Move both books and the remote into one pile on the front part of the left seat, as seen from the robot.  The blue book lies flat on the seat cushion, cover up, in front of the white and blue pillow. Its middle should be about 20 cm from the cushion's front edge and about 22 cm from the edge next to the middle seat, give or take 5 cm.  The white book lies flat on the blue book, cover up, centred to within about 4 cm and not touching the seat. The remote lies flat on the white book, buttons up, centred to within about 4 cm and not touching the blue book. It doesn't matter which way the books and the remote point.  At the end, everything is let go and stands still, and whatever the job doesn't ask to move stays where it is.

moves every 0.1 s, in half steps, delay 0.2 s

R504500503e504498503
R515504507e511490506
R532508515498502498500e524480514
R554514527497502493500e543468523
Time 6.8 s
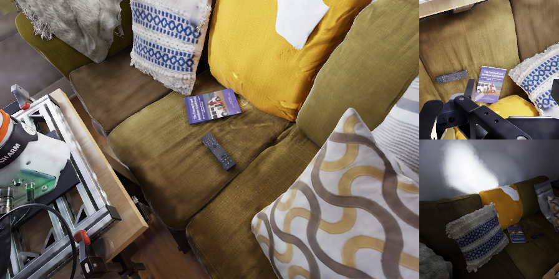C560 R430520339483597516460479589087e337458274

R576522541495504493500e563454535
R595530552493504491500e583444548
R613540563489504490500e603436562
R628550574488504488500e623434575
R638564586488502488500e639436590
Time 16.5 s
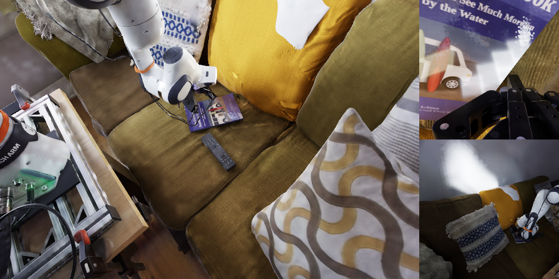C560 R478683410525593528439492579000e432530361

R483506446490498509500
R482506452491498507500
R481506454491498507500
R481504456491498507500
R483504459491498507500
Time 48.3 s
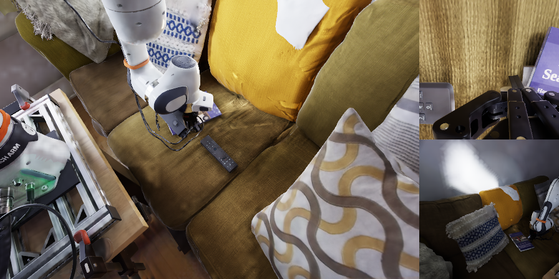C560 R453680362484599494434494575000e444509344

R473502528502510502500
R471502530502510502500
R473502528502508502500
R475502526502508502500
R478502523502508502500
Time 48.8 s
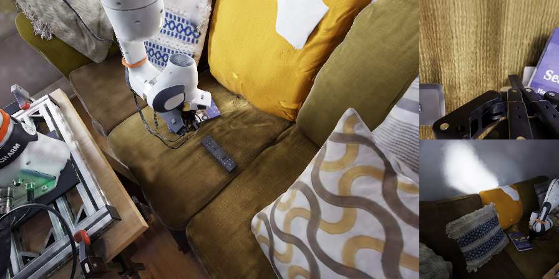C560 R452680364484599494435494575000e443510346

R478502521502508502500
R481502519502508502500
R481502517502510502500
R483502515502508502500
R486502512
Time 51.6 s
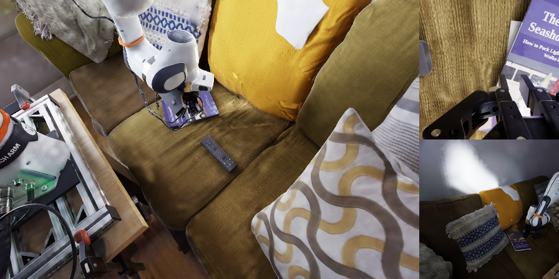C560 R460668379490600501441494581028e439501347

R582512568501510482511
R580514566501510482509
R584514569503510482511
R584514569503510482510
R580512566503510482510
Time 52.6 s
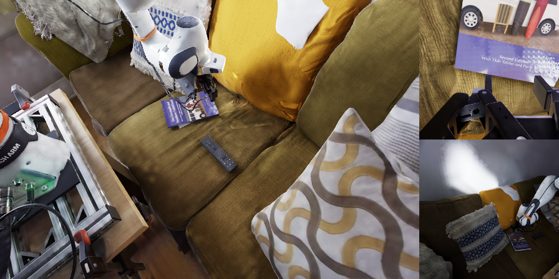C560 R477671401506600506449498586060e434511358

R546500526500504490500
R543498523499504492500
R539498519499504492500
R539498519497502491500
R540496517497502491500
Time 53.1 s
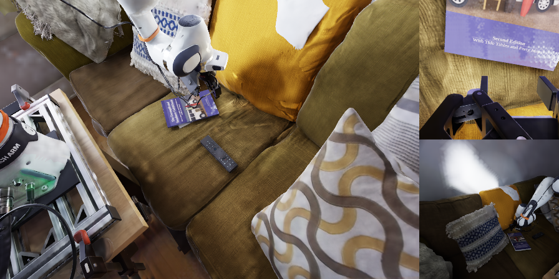C560 R481672406510599507451498587060e432514360

R536496514497502493500
R531494511497502493500
R527494507
R526492502
R524492502
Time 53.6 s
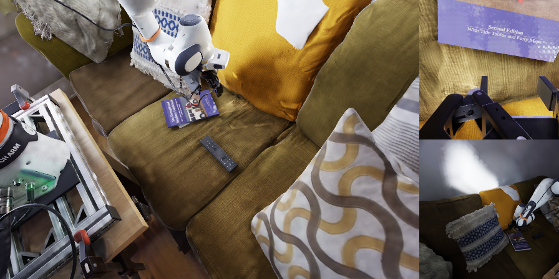C560 R483673408512599508452499588060e431516361

R524492500
R524492500
R520492501
R512496502
R504498501
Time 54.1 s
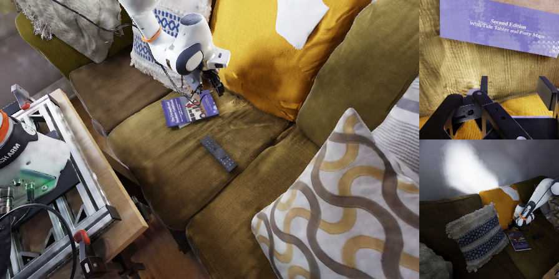C560 R486672408514599507452501588060e431516362

hold
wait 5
R498524500
R496550499
R496568499
R496578501
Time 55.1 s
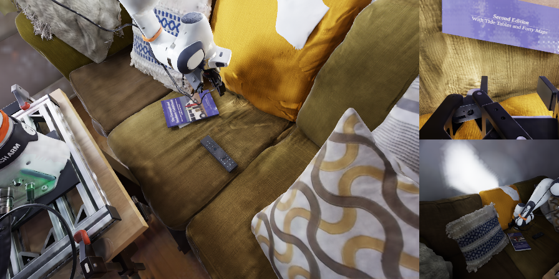C560 R486675408513599505452502588060e430520362

R499570506
R503558509
R495538505506496503500
R488520500505494505500
R478506496505492507500
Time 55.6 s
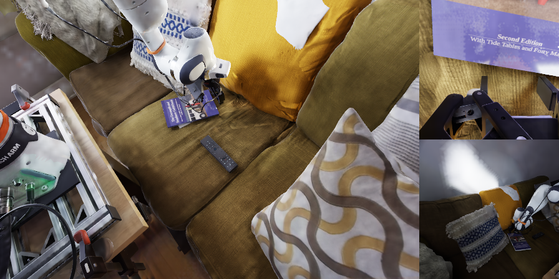C560 R484686406512599504452502588060e431528362

R475498492505488507500
R466496486505488507500
R457492479503486505500
R449492475503488505500
R444492472501490504500
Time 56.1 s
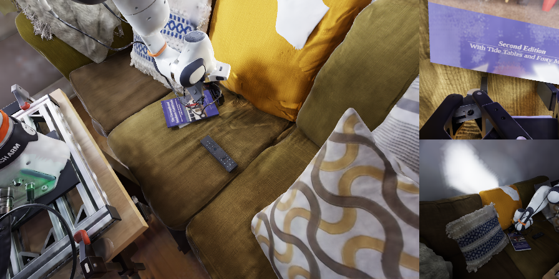C560 R483686406511599506450501587060e432529361

R444494470501492504500
R446494473499492506500
R444496470499492506500
R444498470497492506500
R446498471497494506500
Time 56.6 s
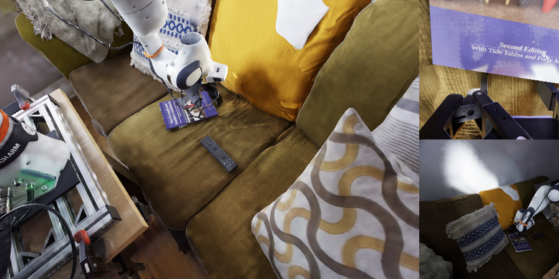C560 R480685404512599507450500586060e432527361

R446498471497494504500
R452498474499494504500
R457498477499494504500
R461498477499494504500
R463498480497494504500
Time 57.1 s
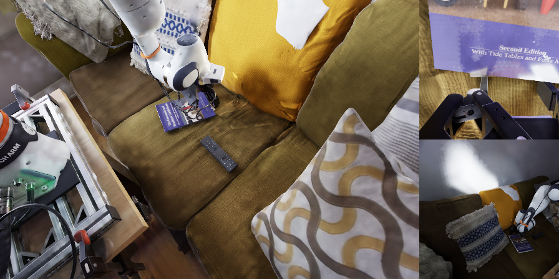C560 R478685403511599507449500586060e431525362

R465498480499494504500
R464498482499494504500
R468500483499494504500
R472500483497496506500
R478500486
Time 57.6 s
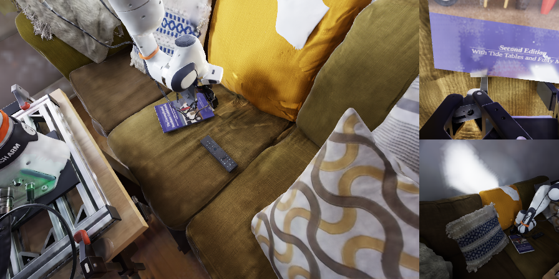C560 R476685402511599507448500586060e431525362

R487500492
R492500497
hold
hold
hold
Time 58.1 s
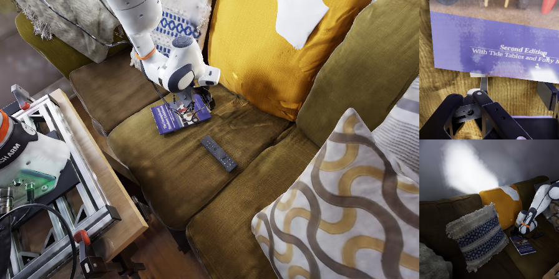C560 R473685400510599506447500585060e431523362

hold
hold
R504500501
R504500501
R504500501
R506500503
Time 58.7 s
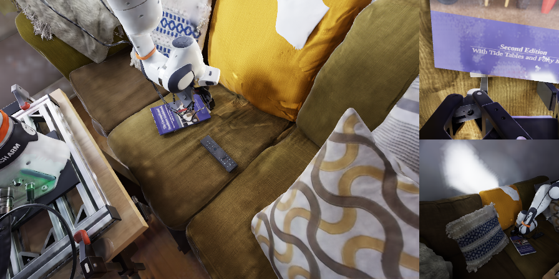C560 R472685400509599506447499585060e432523361

R506500503
R500500490500508498500
R491500478502518498500
R485500467502526498500
R477498456502532498500
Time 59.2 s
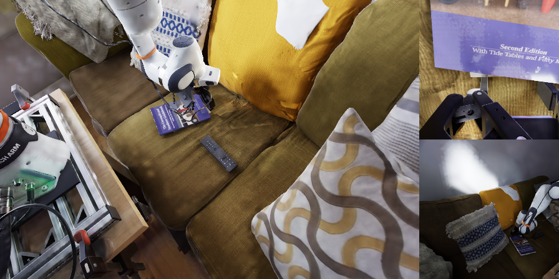C560 R472685400508599506448499585060e432523361

R470498450502534498500
R466498448502534498500
R462496449500534498500
R460494451501534496500
R457492452497536495500
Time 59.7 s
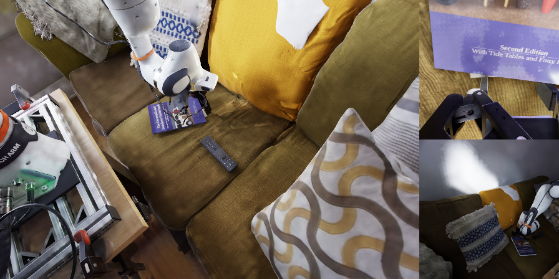C560 R469685394508600505462498592060e431521362

R457492456495534495500
R454490460493534495500
R456488460491534492500
R456486460491534492500
R456486462491532490500
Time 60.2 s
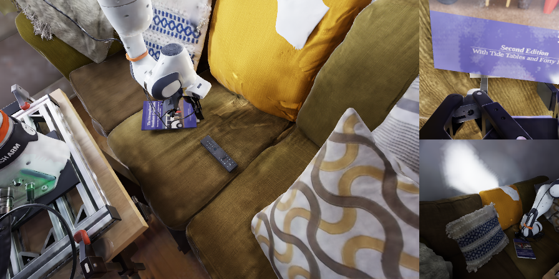C560 R462684386508600500482501598060e428519364

R457484465491532492500
R457482465491532492500
R459482467493532493500
R461482467493532493500
R462482469493532493500
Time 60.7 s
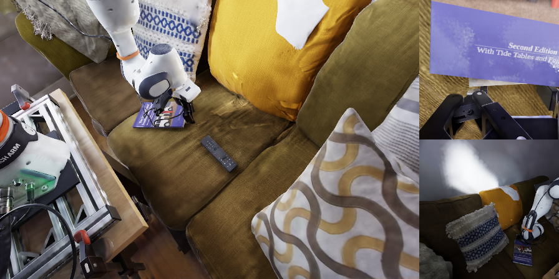C560 R453683381508600494499506600060e422516369

R462484469493532493500
R462484471493534493500
R460486473493534493500
R457486477495534493500
R457488479497534493500
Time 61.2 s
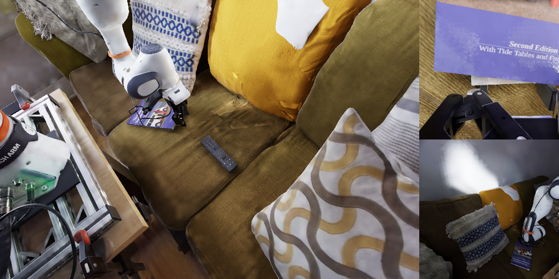C560 R446682378507599490514509599060e417514372

R458488483501532494500
R462490486503528494500
R462492486503526494500
R472494487503520494500
R481496493503518492500
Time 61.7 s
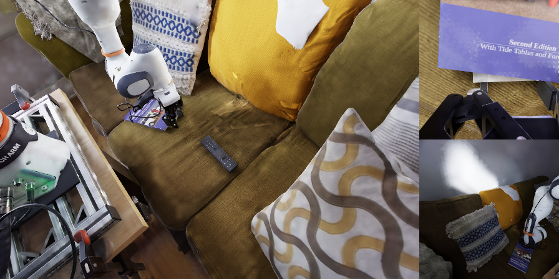C560 R439680375506599488528510595060e414512373

R485496493503518492500
R485496495506520491500
R483496495506520491500
R482498497505518493500
R488498498505516493500
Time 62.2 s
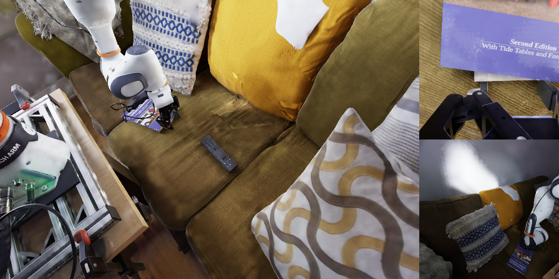C560 R435680374506599488534509593060e414512373

R494498499503514492500
R498500500503512494500
R500500500503510494500
R500500500503510494500
R500500502503510494500
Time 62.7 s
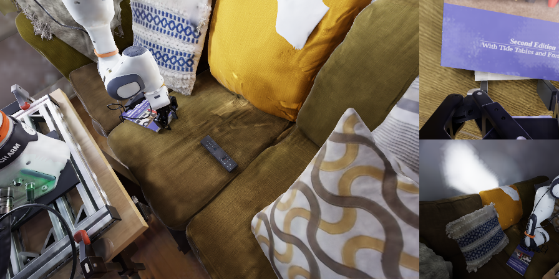C560 R434680373505599489537508592060e414512373

R502500502503506494500
R502500502501504494500
R506500503
R508502501
R510502504
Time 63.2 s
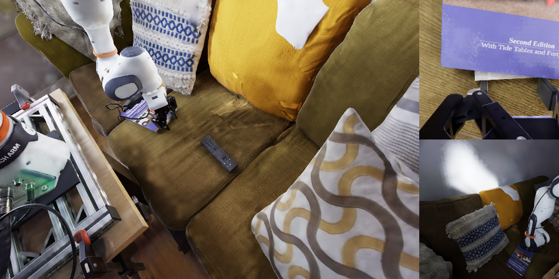C560 R433680373506599490541507591060e414512373

R510502504
R508502503
R508502503
R508502503
R508502501
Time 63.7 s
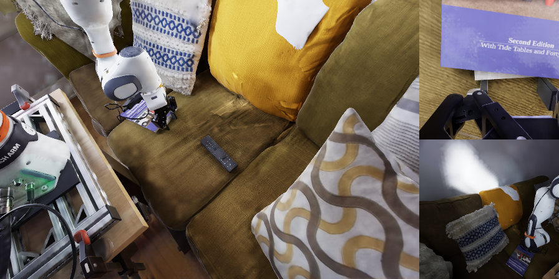C560 R433680373507599489541507591060e413512373

R508502501
R508502501
R508502501
R508502501
R508502501
R506502501
hold
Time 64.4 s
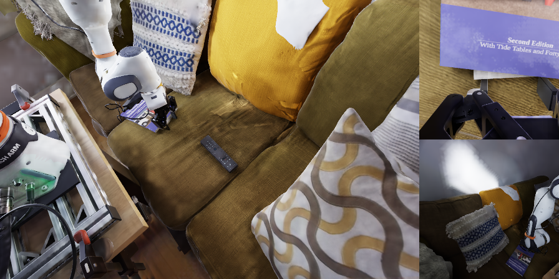C560 R434680374508599489541506591060e413512374

R498502498
R496500497
R496500497
R483500495500508502500
R468500495500514502500
R454500494500522502500
R440502496500526502500
R427502500499524504500
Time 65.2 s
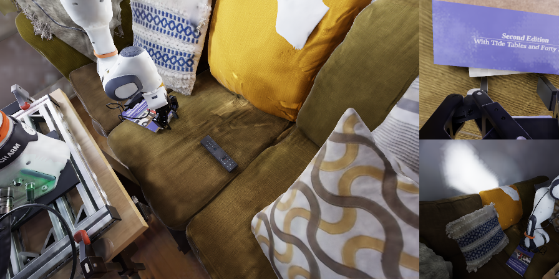C560 R434680374509599489546505589060e412513374

R416504502499522506500
R410506507497522508500
R403508508496522510500
R398510514496520512500
R398512516496518512500
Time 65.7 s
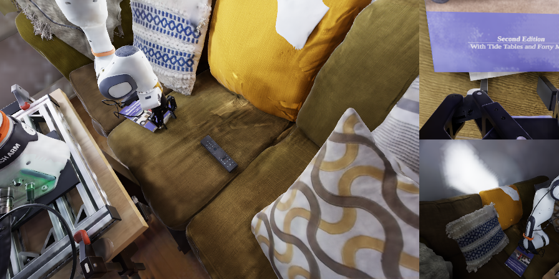C560 R430679374510599489557503582060e408513376

R402514516496516512500
R404516519498516514500
R407518521500514512500
R413520524500514510500
R417520527500512510500
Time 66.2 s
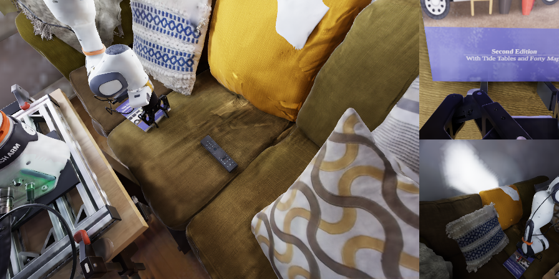C560 R420679377509599488564504577060e401513379

R416522533500512510500
R413524534500512510500
R415524537498510510500
R417524537498510512500
R419524537498510512500
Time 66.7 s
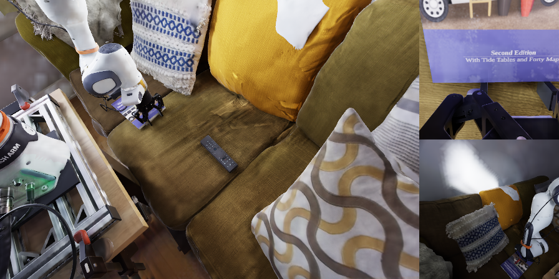C560 R413680381509599488568503573060e395513380

R425524534496510510500
R430524533496508510500
R429524535496508510500
R429526537499506508500
R431526537499506506500
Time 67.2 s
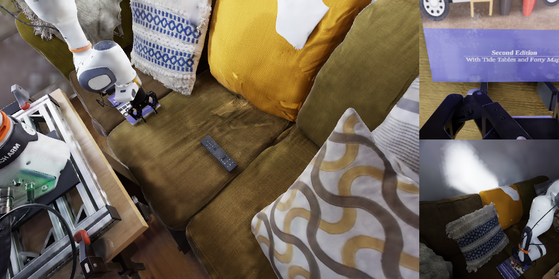C560 R404681387506599488571504570060e385513382

R431526535501506506500
R433528536501506504500
R433528536502506502500
R431528539504506503500
R428528543504506503500
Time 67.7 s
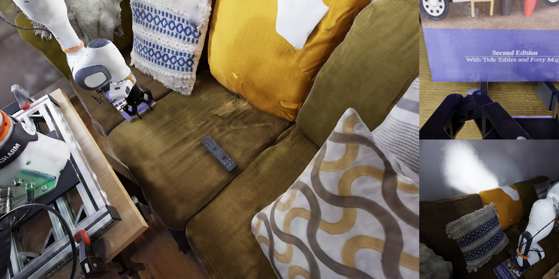C560 R399682392508599489572502569060e377514383

R425526546502506502500
R425524550502506502500
R426516553499506504500
R417512563501506508500
R421504562498504510500
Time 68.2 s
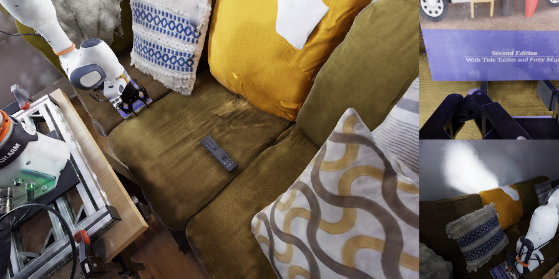C560 R392684398510599490574499567060e366516383

R429492559496504510500
R426488565496504513500
R421486570496504513500
R417484575497504516500
R417484571495504515500
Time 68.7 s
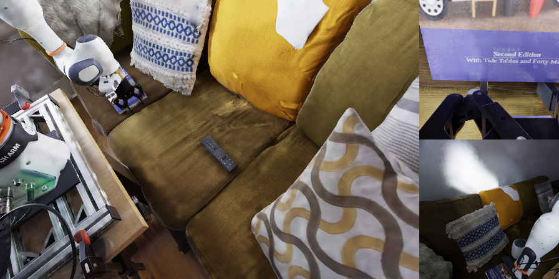C560 R384684405508599488576501566060e355517381

R439486549496502512500
R446486544494502509500
R444490541496500510500
R447490540496500510500
R452492533497500508500
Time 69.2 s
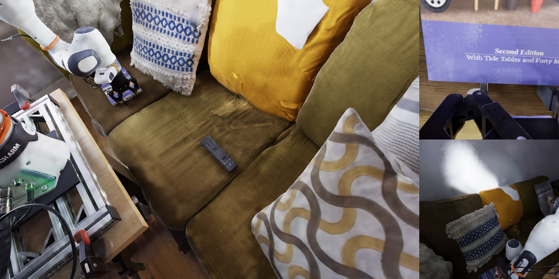C560 R377682414504599487576505564060e351517379

R455494529497500508500
R455496529497500506500
R457496527497500506500
R457498527497500506500
R457498527497500506500
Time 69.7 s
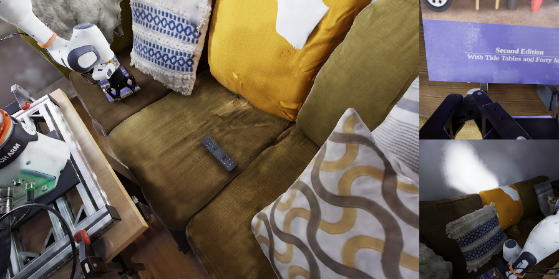C560 R374682417503599487576506564060e349517379

R457498529497500506500
R459498526497500506500
R462498522
R465498518
R467500515
